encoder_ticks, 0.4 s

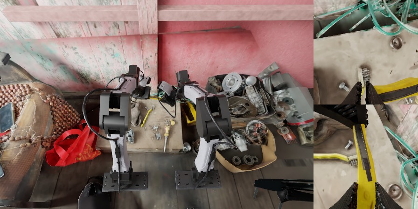R joints 8 110 73 -29 -33 -49, 414 -20 102, 27 59 -77, 90 -44 -2, 20. L joints -5 117 86 -41 24 6, 441 65 91, 23 -43 -87, -30 -89 35, 8. Camera -103 36 872, 53 -2 -85, -3 -100 1
2137,3301,2880,1721,1669,1490,20,1993,3381,3027,1577,2316,2118,8

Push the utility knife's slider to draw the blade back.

2114,3268,2874,1661,1750,1520,0,2052,3312,2998,1525,2299,2161,15
